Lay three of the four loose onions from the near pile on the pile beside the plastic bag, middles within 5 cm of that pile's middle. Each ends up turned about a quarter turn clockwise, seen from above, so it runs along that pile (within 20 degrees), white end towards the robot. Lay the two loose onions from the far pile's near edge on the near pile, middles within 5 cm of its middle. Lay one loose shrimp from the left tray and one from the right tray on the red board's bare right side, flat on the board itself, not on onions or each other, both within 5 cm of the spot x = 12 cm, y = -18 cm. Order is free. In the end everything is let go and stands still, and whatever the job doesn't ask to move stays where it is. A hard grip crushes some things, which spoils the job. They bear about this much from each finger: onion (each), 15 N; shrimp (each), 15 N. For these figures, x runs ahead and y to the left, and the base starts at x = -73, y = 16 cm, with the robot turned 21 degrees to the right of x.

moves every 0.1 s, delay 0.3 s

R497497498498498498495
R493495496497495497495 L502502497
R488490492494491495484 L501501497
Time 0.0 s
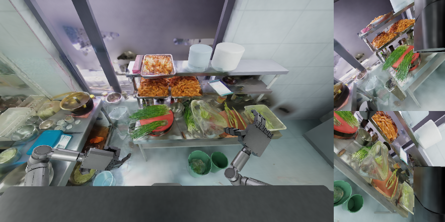C548 R614653352488574567401495488162e614622250 L403678326475535590597503526168e388627244 E500548

R485487488491488492486
R481482485490484491478 L501501499
R478481483488482488481 L501501498
R477479482487481488476
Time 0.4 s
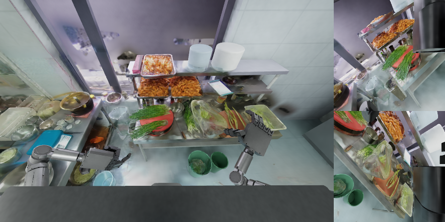C548 R610651349488580559403502477146e623621246 L403678326475535590597503526168e388627244 E500548

R478479482487481488481
R478478482487481488477
R477478482487482488481
R477478482487482488476
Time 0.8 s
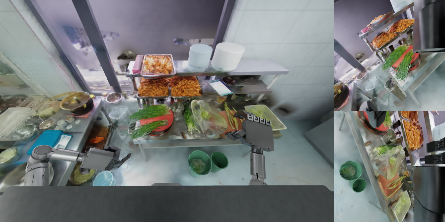C548 R600643341491592538414512450109e641613239 L403678326475535590597503526168e388627244 E500548

R476478483487481489481
R478479485489483490480
R481481487490485491484
R483483489491487493486
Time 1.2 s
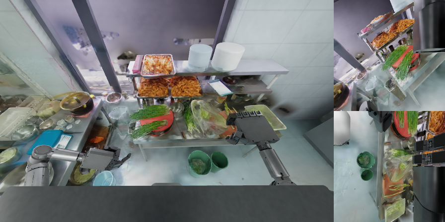C548 R590636332503599515436514424072e653604238 L403678326475535590597503526168e388627244 E500549

R485485491493490495490
R488490494495493497493
R491492497497495498495
R496495500e496504504
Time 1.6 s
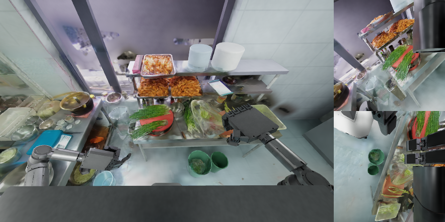C548 R583629326516599502456509411046e656599242 L403678326475535590597503526168e388627244 E500549

R498497501e496505499
hold
hold
R498499501
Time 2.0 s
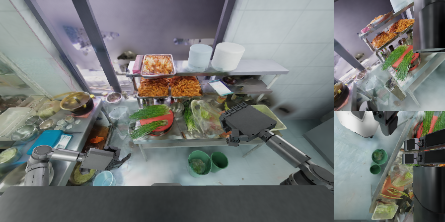C548 R581626325520598499462507408041e656599246 L403678326475535590597503526168e388627244 E500548

R498499501
hold
hold
B505502502
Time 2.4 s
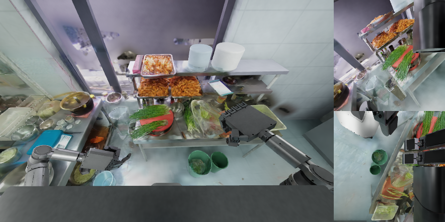C548 R580626325519598499462506408041e656600246 L403678326475535590597503526168e388627244 E500548

B509504506
B514505508
B518506510
B519507511
B520507512
B519508512
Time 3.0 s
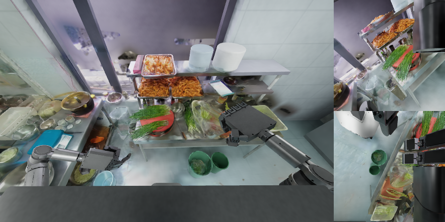C548 R580626325519598499462506408041e655600247 L403678326475535590597503526168e388627244 E500548

B519508512
B519508512
B519508512
B519507512
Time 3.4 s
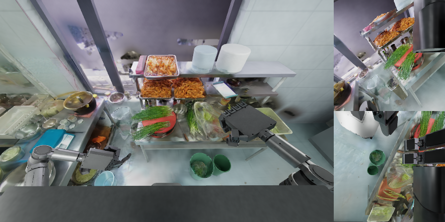C549 R581624320519598499462506408041e657598241 L405676322476535590597503525168e390625240 E500548

B519507512
B520507512
B520508512
B520508512
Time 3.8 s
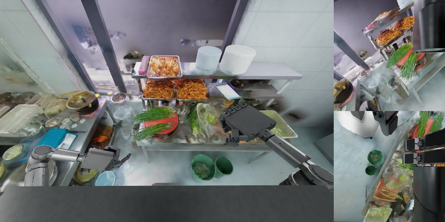C548 R579625325519598499463506407041e655599247 L402678326475535590597503526168e387626244 E500548

B519508512
B519508512
B519508512
B519507512
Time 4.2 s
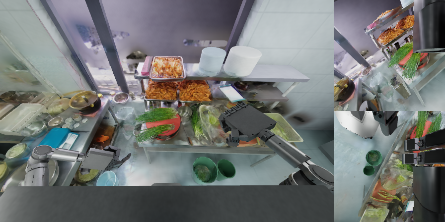C548 R579625323519598499463506408041e654599244 L402678324475535590597503526168e387626242 E500548

B520507512
B520507512
B520508512
B519508512
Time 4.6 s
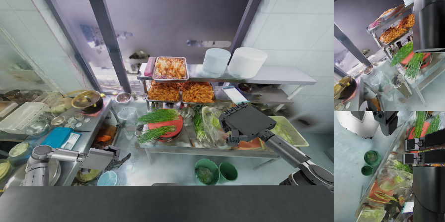C549 R579627323519598499463506407041e655601245 L403680323475535590596503526168e388628241 E500548

B519508512
B519507512
B519507512
B519507512
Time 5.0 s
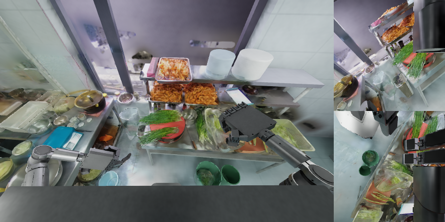C549 R577628324519598499463506408041e653602246 L401680325475535590597503526168e386629243 E500548

B520508512
B520508512
B520508512
B520507512
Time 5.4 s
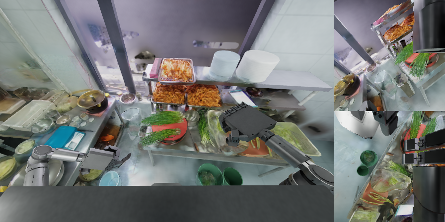C548 R577627324519598499463506408041e653601246 L400680325475535590597503526168e386628243 E500548

B519507512
B519507512
B519507512
B519508512
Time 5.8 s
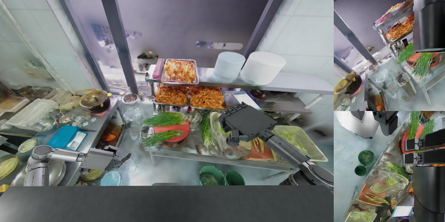C549 R579626324519598499462506408041e654600245 L402678326476535590597503525168e387627244 E500548

B520508512
B520508512
B520507512
B520507512
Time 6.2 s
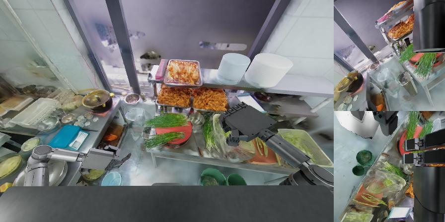C547 R580620326519598499463506407041e656594248 L404673326475535590596503526168e389621244 E500548

B519507512
B519507513
B519507512
B519507512
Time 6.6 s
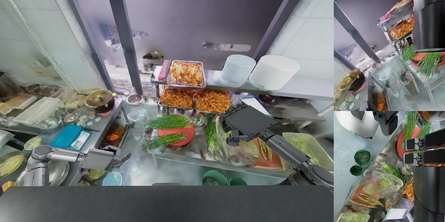C548 R580626324519598499462506408041e656600245 L403678325475535590597503526168e389627243 E500548

B520507512
B520508512
B520508512
B520508512
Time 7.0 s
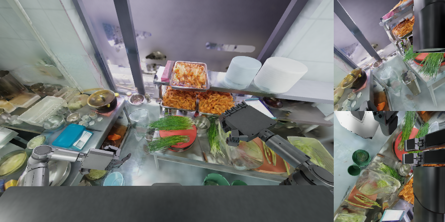C549 R577626326519598499462506408041e653600248 L400679327475535590597503526168e385627245 E500548

B520507512
B519507512
B519507512
B519507512
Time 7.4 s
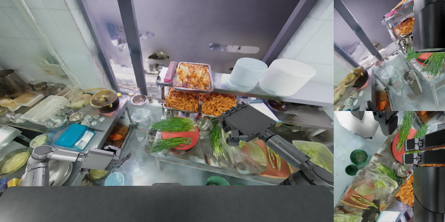C549 R581633322519598499462506408041e656607243 L404685323475535590597503525168e389634242 E500548

B519507512
B520507512
B520507512
B520507512
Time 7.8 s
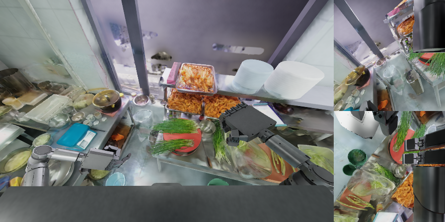C547 R581623321519598499462506408041e656597242 L404675323475535590597503525168e389623241 E500548

B520507512
B520507512
B519507512
B519507512
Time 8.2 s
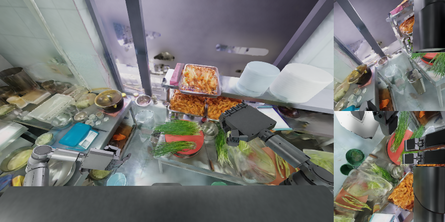C548 R579624329519598499462506408041e654598250 L402676330475535590597503525168e387624249 E500548

B519508512
B520508512
B520507512
B520507512
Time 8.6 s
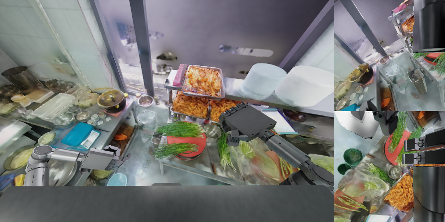C549 R578626324519598499463506407041e654600245 L401679324475535590597503526168e387627242 E500548

B520507512
B520507512
B520507512
B520507512
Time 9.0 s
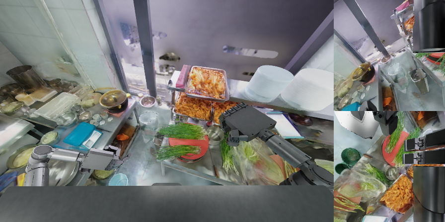C548 R581629323519598499462506408041e656603243 L404682325476535590597503525168e389630243 E500548

B519507512
B519507512
B519507512
B520507513
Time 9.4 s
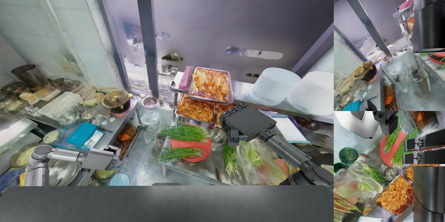C548 R578624327519598499462506408041e653598248 L401676328476535590597503525168e386625247 E500548

B520507512
B520507512
B520507512
B520507512
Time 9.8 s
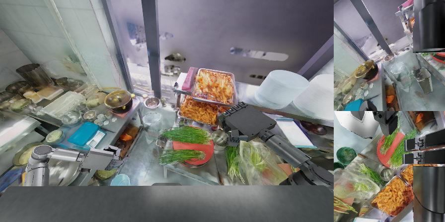C549 R581628322519598499462506408041e657602243 L404680323475535590597503525168e390629241 E500548

B520507512
B520507512
B520507512
B519507512
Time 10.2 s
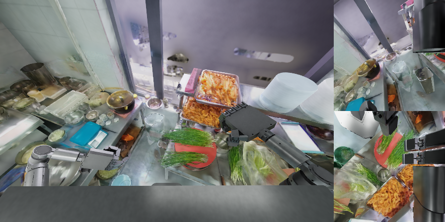C548 R581624325519598499462506408041e656598246 L404676326475535590597503526168e389625244 E500548

B519507512
B519507512
B520507512
B520507512
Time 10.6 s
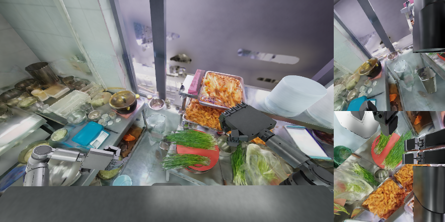C548 R582626325519598499463506407041e658600246 L405678325475535590597503526168e391626243 E500548

B520507512
B520507512
B520507512
B520507512
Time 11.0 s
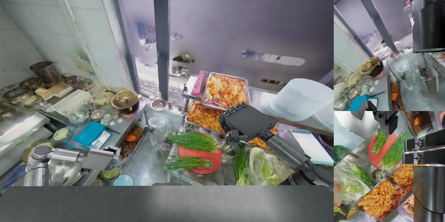C548 R578626328519598499462506408041e652600248 L401678330476535590597503525168e385626249 E500548

B520507512
B515505509
B510503506
B506502504
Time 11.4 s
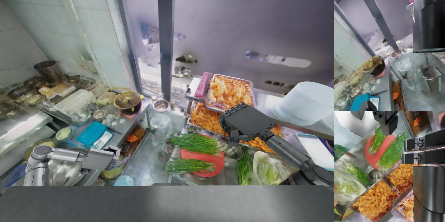C549 R580627326519598499462506408041e655600247 L403679329476535590597503525168e388627247 E500548

hold
hold
hold
hold
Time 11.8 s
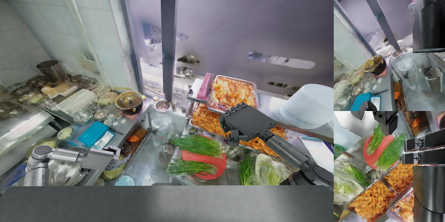C548 R576628326519598499462506408041e652602247 L400681327476535590597503525168e385629245 E500548

E340497
E340497
E387499
E458500
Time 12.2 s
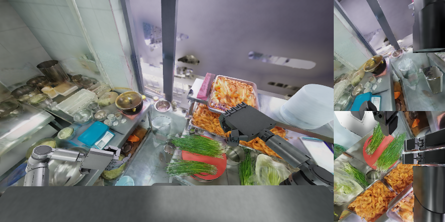C548 R577628325519598499462506408041e652602246 L400681327476535590597503525168e385629246 E496548

E493500
hold
hold
R500507500e500507499 L500507501e500507500
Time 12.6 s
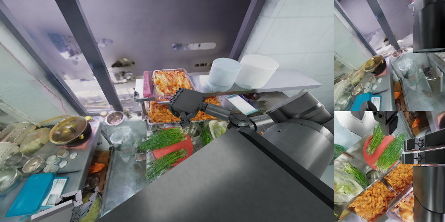C547 R521626352517598509517506402041e627600326 L371679260431535563568503573168e402627183 E468548

R500514500e500514499 L500514501e500514500
R500518500e501516499 L500518500e501516500
R501517500e501516500 L500517500e500517500
R500517500e500518500 L500518500e500518500
R500517500e500518500 L500518500e500517500
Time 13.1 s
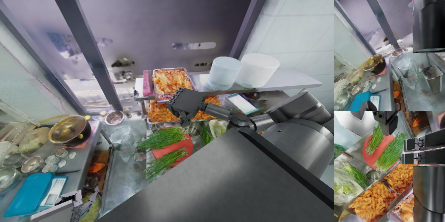C548 R519631352517598509516506402041e624605325 L368683260432536564569502573168e398632183 E468548

R500518500e500517500 L500517500e500517500
R500518500e500517500 L500517500e500517500
R500517500e500518500 L500517500e500517500
R500517500e500518500 L500518500e500518500
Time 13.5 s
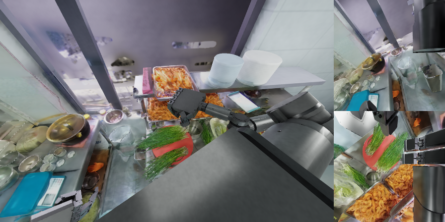C548 R521622351517598509516506401041e626596323 L370674260432536564569502572168e399622182 E468548

R500518500e500517500 L500518500e500518500
R500518500e500517500 L500517500e500517500
R500518500e500517500 L500517500e500517500
R500517500e500518500 L500518500e500518500
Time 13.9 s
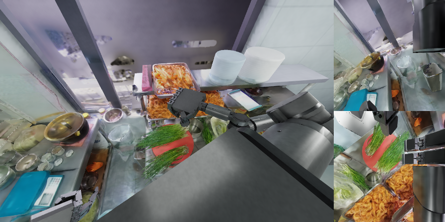C548 R520631355517598509516506402041e626605328 L370684263432536563569502573168e400632186 E468548

R500517500e500518500 L500518500e500518500
R500518500e500517500 L500517500e500517500
R500518500e500517500 L500517500e500517500
R500517500e500518500 L500517500e500517500
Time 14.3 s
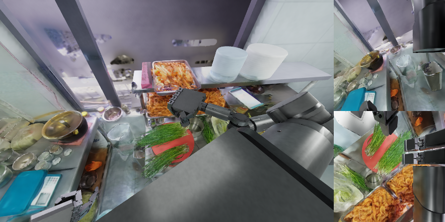C548 R521626354517598509516506402041e627600326 L370678262432536564569502573168e401626185 E468548

R500517500e500518500 L500518500e500518500
R500517500e500517500 L500518500e500518500
R500518500e500517500 L500517500e500517500
R500518500e500517500 L500517500e500517500
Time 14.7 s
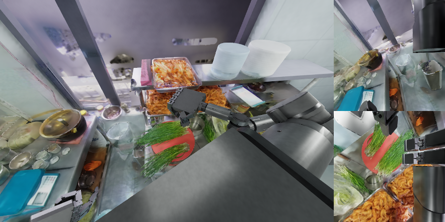C548 R520627351517598509516506402041e626601324 L369679259432536563569502573168e399627182 E468548

R500517500e500518500 L500518500e500518500
R500517500e500518500 L500518500e500518500
R500518500e500517500 L500517500e500517500
R500518500e500517500 L500517499e500517500
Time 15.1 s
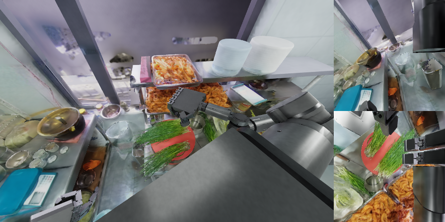C548 R522627352517598509516506401041e627601325 L371679261432536564569502572168e401627183 E468548

R500517500e500517500 L500517500e500517500
R500517500e500518500 L500518500e500517500
R500517500e500518500 L500518500e500518500
R500512500e500511500 L500512500e500512500
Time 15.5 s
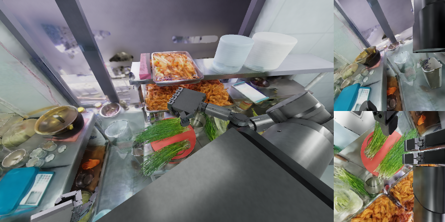C548 R526630351517598509517506402041e632604324 L376683257431536563568502573168e407631180 E468548

R500506500e501505500 L500505500e500505500
R501503500e500503500 L500502500e500503500
R500503500e500504501 L500503500e500504500
R500503500e499505502 L501503500e500505500
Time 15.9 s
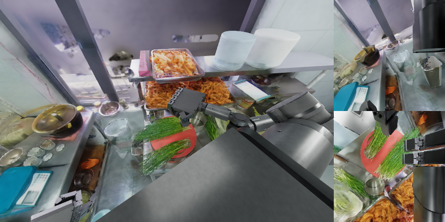C549 R520624351517598509517506402041e626598324 L370677257431536563568503573168e401625180 E468548

R500502500e499505502 L501503500e500506500
R500503500e500504501 L500503500e500504500
R500503500e500503500 L500502500e500503500
R500503500e500504501 L500503500e499504500
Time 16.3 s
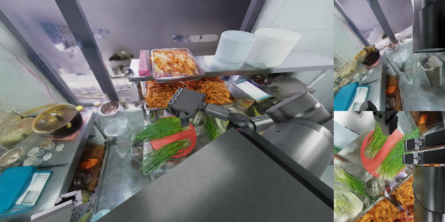C549 R520625351517598509517506402041e626598324 L370677257431535563568503573168e401625180 E468548

R501503500e500504502 L500503500e499505500
R500503500e499505502 L500503500e500506500
R499503500e499504501 L500504500e500504500
R500503500e500503501 L500503500e500503500
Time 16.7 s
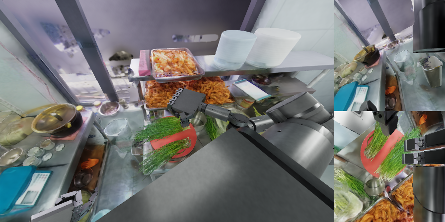C549 R520625351517598509517506402041e626598324 L370677257431536563568503573168e401625180 E468548

R501503500e500504501 L500503500e500504500
R500503500e500505501 L500502500e500505500
R500503500e499505503 L500502500e500506500
R500503500e500504501 L500504500e500505500
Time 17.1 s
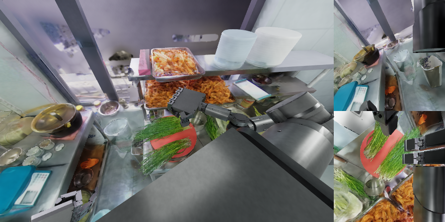C549 R518631348517598509517506402041e624605321 L368684255431536563568503573168e399631178 E468548

R500502500e500504501 L500503500e500504500
R500503500e499504501 L500503500e500505500
R500502500e499504502 Le500505499
Re500502501 Le500502499
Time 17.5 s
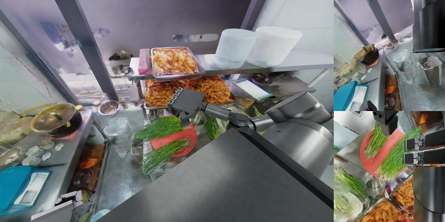C549 R518631349517598509517506402041e624605321 L368684255431536563568503573168e399631178 E468548

Re500500500 Le500501500
Re500500500 Le500501500
Re500500500 Le500501500
hold
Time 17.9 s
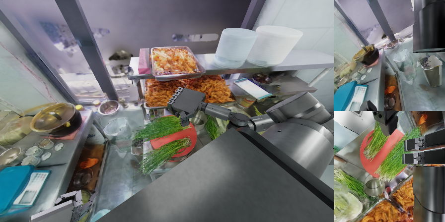C547 R521625354517598509517506402041e627599327 L371677260431536563568503573168e402626183 E468548

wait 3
R500508500e500508499 L501507500e500508500
R500515500e500515499 L500514500e500515500
R500517500e500517500 L500518500e500517500
R500517500e500517500 L500517500e500517500
R500518500e500517500 L500517500e500518500
R500518500e500518500 L500518500e500518500
R500517500e500518500 L500518500e500518500
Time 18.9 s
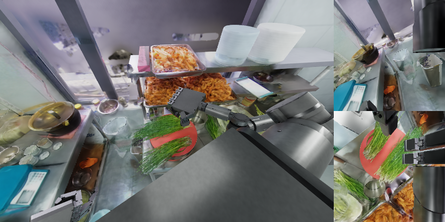C549 R521625349516598509518507402041e628599323 L372678255431535563568503574168e404626178 E468548

R500517500e500517500 L500517500e500517500
R500517500e501517500 L500517500e500517500
R500518500e500517500 L500518500e500518500
R500518500e500518500 L500518500e500518500
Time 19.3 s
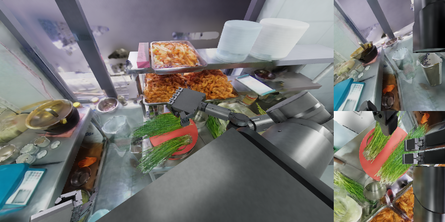C548 R522626351517598509516506401041e628600323 L371678260432535564569503572168e401627182 E468548

R500517500e500518499 L500517500e500518500
R500517500e500517500 L500517500e500517500
R500518500e501517500 L500517500e500517500
R500518500e500518500 L500518500e500518500
